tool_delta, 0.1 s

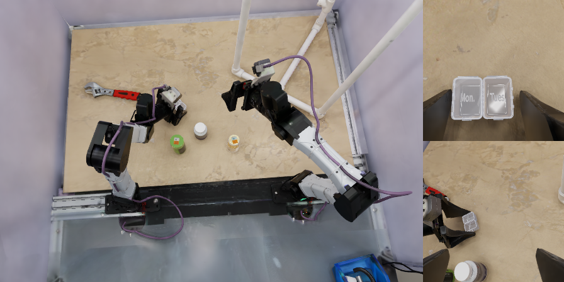R 74 958 436, -55 39 73, 83 36 43, 87. L -136 1191 481, 65 44 62, 69 -1 -72, 69. Camera 1215, -1 96 27, 100 1 0

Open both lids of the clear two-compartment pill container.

R490476537529501479500 L504496500502500498488
